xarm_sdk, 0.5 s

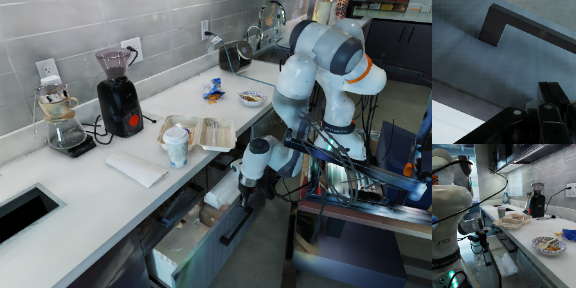R 323 327 -221, 16 -13 -98, -10 98 -15, 0. Camera 173 1139 630, 26 -79 -56, -95 -31 0
arm.set_servo_cartesian([322.9, 327.3, -221.4, -171.6, 8.2, -173.0])
arm.set_gripper_position(4)

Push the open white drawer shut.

arm.set_servo_cartesian([416.9, 304.2, -240.7, -166.1, 24.4, -180.4])
arm.set_gripper_position(0)
